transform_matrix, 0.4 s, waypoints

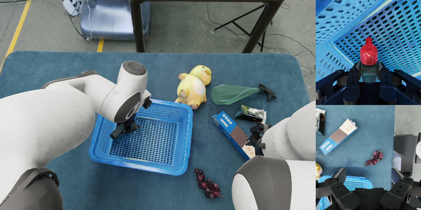R 334 -250 307, 0 1 -100, -100 1 0, 85. L 491 133 37, -25 23 -94, -65 -76 -1, 27. Camera 238 -27 858, 40 3 -92, 5 -100 -1
right matrix: -0.006 -1.000 0.001 0.334 -1.000 0.006 0.005 -0.250 -0.005 -0.001 -1.000 0.307; gripper: 0.085
left matrix: 0.717 -0.652 -0.249 0.491 -0.611 -0.759 0.225 0.133 -0.336 -0.009 -0.942 0.037; gripper: 0.027

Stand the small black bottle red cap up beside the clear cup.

left matrix: 0.708 -0.680 -0.190 0.491 -0.656 -0.733 0.180 0.156 -0.262 -0.003 -0.965 0.209; gripper: 0.000
